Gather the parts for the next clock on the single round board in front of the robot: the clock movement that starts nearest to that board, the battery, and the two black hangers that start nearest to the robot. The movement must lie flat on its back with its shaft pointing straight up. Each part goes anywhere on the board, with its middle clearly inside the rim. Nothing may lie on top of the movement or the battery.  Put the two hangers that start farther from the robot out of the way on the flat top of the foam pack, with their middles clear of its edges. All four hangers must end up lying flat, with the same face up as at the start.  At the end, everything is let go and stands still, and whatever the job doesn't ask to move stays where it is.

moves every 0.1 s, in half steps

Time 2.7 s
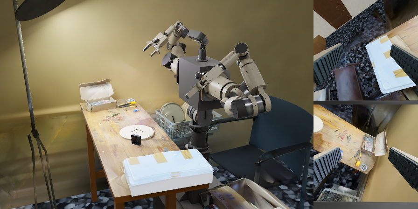C520 R474613825429564470438465571076e524608892 L525610567425560473499540592076e599609549

L490508503498504495460
L483518506496508488460
L467540514492516476460
L454560521486522467479
L450584531485528460494
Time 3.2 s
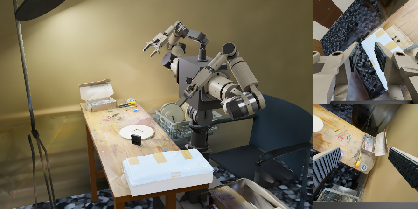C520 R474613825429564470438465571076e524608892 L517620571435573478521546586028e592607551

L449598539486532458500
L454610543487532459500e426514511
L461618547489534460500e423522512
L462618550494538459500
L462614546496538460500
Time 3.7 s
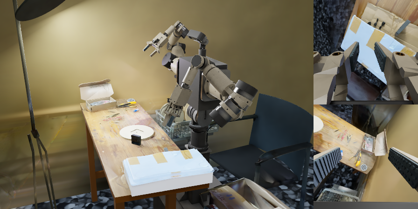C520 R474613825429564470438465571076e524608892 L506647582458590486560539569027e575610553

L461610543497538463500
L461606543499538463500
L459600540502538465500
L458596538504538467500
L462594535504532472500
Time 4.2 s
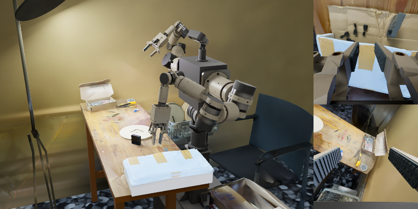C520 R474613825429564470438465571076e524608892 L494678594489599497592511538027e554617563

L464594534505526476500
L471584526504518484500
L480574518502510490500
L490552511500504496500
L493532506
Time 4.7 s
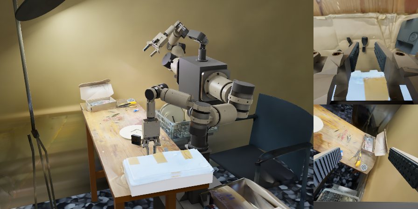C520 R474613825429564470438465571076e524608892 L488696599500600500596500526027e544624571

L497514503
hold
hold
hold
L500506500
L498512499500502500500
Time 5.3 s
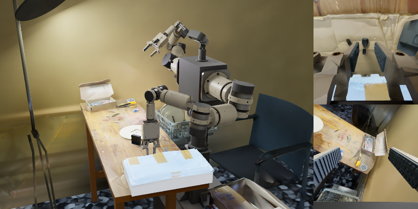C520 R474613825429564470438465571076e524608892 L488698600500600500597500526027e544626571

L498524499500504500500
L497532501500504500500
L497530501500504500500
L498526499
L500516500
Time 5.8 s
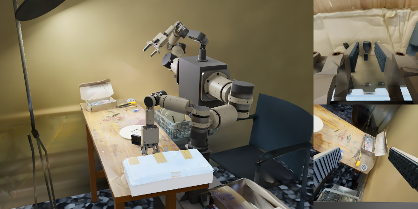C520 R474613825429564470438465571076e524608892 L487705600499600500597501524027e544629571

L502508501
L500504500501502498473
L500502500501500498473
L500500500500500500484
L500500500500500500487
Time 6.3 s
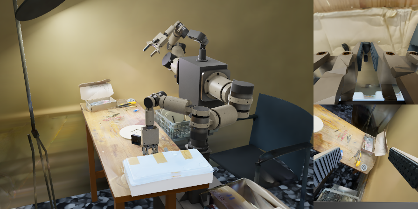C520 R474613825429564470438465571076e524608892 L487706600500600500597500523014e543629572

L500500500500500500487
L500500500500500500487
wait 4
L499492502500502500490
L500484504
L497466525501516503490
L495448543501528503490
L490438567502542501490
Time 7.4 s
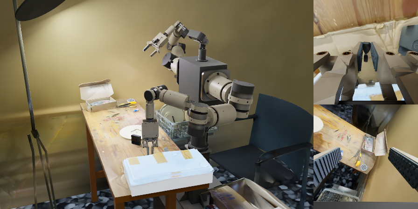C520 R474613825429564470438465571076e524608892 L486697607500600501600500507014e541625575

L488430589504554501490
L486444606503558503490
L486460614502562505490
L487480623502564505490
L486494629502562505490
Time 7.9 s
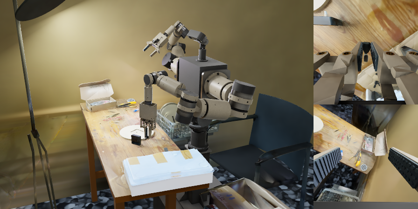C520 R474613825429564470438465571076e524608892 L483687633498600504590504456014e532618590

L486502629502562505490
L487506627502562505490
L488524624502562505490
L489540617502562505490
L492556597500556504490
